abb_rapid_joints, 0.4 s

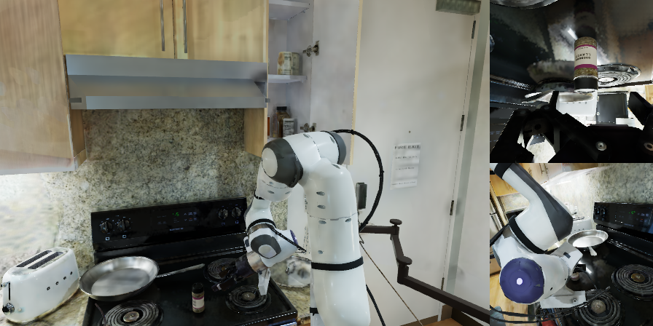R joints 50 7 -57 -151 110 134 -150, 502 42 125, 59 57 -57, -69 72 0, 87. Camera -426 564 769, 81 -56 -18, -57 -82 0
MoveAbsJ [49.5,7.2,-57.2,-150.6,110.0,133.6,-150.2], vmax, fine, tool0;
g_MoveTo 86.9;

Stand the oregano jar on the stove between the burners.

Stop;
